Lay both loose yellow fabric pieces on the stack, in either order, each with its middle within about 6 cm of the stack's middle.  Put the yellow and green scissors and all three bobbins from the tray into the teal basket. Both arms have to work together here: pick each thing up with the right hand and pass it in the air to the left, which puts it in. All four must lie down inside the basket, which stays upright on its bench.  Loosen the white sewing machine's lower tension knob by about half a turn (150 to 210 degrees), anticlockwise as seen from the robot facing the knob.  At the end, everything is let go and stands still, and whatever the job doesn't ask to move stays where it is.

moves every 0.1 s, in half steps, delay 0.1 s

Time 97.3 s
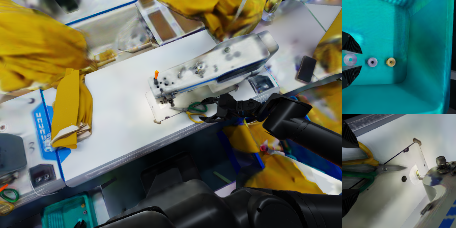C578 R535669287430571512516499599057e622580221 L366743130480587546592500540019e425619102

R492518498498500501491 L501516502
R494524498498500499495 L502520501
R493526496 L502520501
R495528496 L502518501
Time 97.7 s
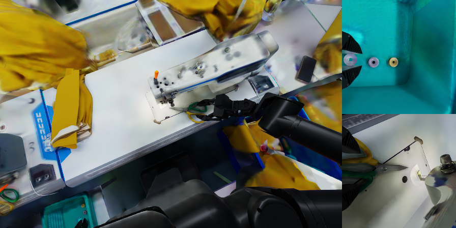C578 R533672288430571512516499599049e622581225 L366746130480587546592500540019e425622105

R495524496 L501510502
R497520495 L502508501
R500510494498500499460 L502504501500500500517
R502506494498500499460 L502502501500500500517
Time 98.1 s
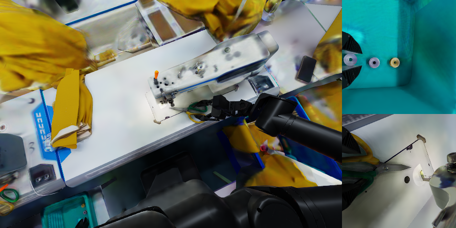C578 R533675288430571512516499599044e621582227 L365748130480586546592500540020e424624106

R502504494498500499461 L502500501500500500515
R502504494498500499467 L502500501500500500507
R501504496500500500467
R501504496500500500467
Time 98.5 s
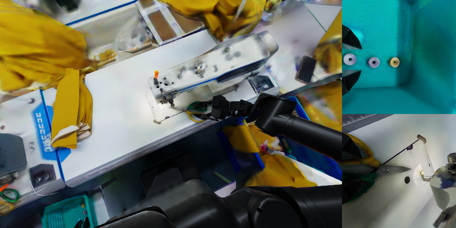C578 R532675288430571512515499599034e621582227 L366748130480586546592500540035e425624106

R502504494
R503504497
R502478480 L500454500
R501454463 L500408500
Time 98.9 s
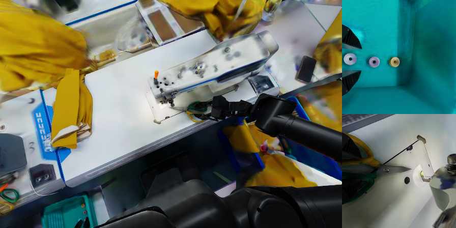C578 R533675287430571511516500599034e621582226 L366747130480586546591500540035e425622105

R495434463501492502490 L499384498
R492430466503484503490 L498384499
R494430471504482501490 L511394504506510500500
R492432470504482501490 L525402508515518498500
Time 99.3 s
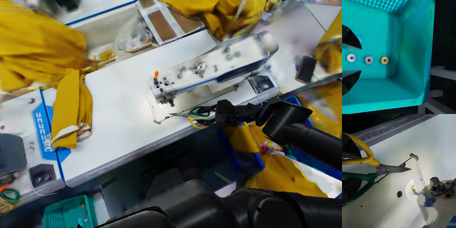C578 R533662277430571504507502600034e623578215 L367723131481585548593499538035e428602095

R491432474504482501490 L532408506518518497500
R492432477504482501490 L527410506517518499500
R491432481504482499490 L527408508517518499500
R489432480504482499490 L527408506517518499500
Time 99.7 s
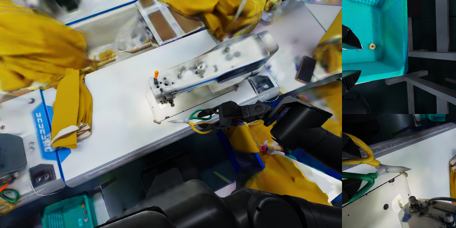C578 R532650270430571495494502600034e623575209 L374704133490578561597493524035e431590092

R486432483504482501490 L527408508517518499500
R487432488504482501490 L527410508517518499500
R486432491506482502490 L529410509519520500500
R485432493506480502490 L529410509519520500500
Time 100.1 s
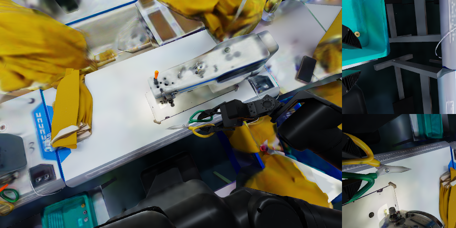C578 R530637266431570485481502598034e622574207 L380685135501569572599489509035e435582091

R490458497504488499490 L513448504509510499500
R494484505 L500484500
R497494503
R497494503
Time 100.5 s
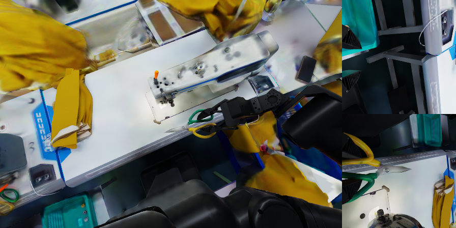C578 R529633265432571483477501597034e622574208 L382679136504566575599488504035e436579091

R497494503
R497494503
R498496501
hold
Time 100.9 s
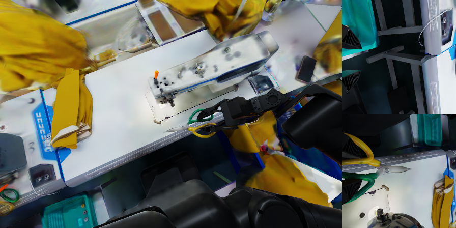C578 R529632266432571483476501597034e622575209 L382678136504566575599489504035e436579091

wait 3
R491500495499498504490e501502504
R463500478493494515490e501508517
R426498454484490526490e501516538
R400492430472486535490e499522556
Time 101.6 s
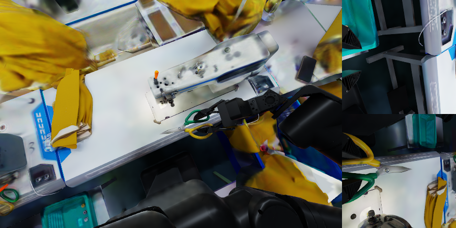C578 R520631262425563478473502596034e622576213 L382678136504566575599488504035e436579091

R385478410466484542490e498526568
R384464400457486545490e493528577
R391452398449490545490e487530582
R403446406442496541490e481532582
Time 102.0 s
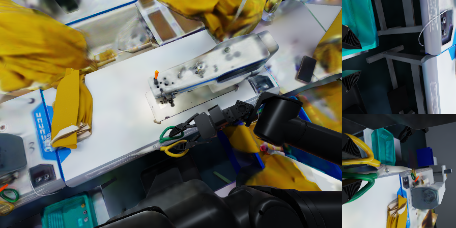C578 R496623244413526458462517591034e621581228 L382678136504566575599488504035e436579091

R418446418438502531490e475530580
R434456436437506522490e473526575
R448470451440506513490e470524570
R459488464444508504490e469520560
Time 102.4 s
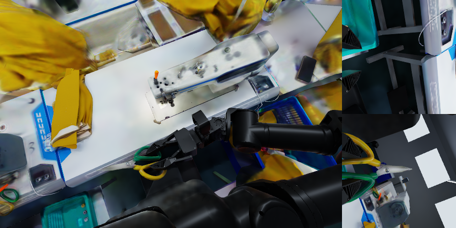C578 R481612231409491459460547579034e616587243 L382678136504566575599488504035e436579091

R470500476453508498490e473518546
R481508481464506495490e479512533
R490508486478502495490e487504521
R499504491490500497490e495500509
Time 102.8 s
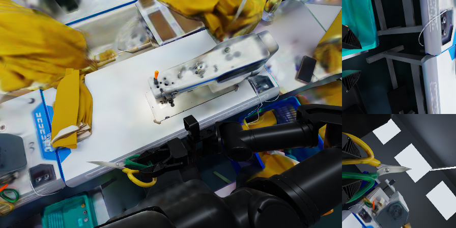C578 R476612228407483467464566566034e612589251 L382678136504566575599488504035e436579091

hold
hold
hold
hold
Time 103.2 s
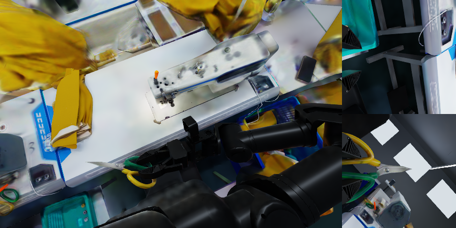C578 R476612228407483467465567565034e611589252 L382678136504566575599488504035e436580091

L502500513504500499500e500506500
L508502555512498493500e498516499
L518500612525498487500e492528500
L531488664536498480500e485540502
L550472699542500471500e480548504
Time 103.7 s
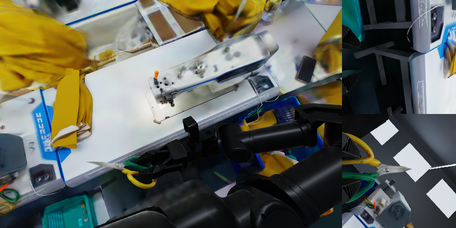C578 R476613228407483467465567565034e611589251 L385678155508554584598479504035e434584091

L574446723549504463500e477556508
L598414733551508455500e474560511
L621382725549516450500e471562514
L645352701547524448500e469562518
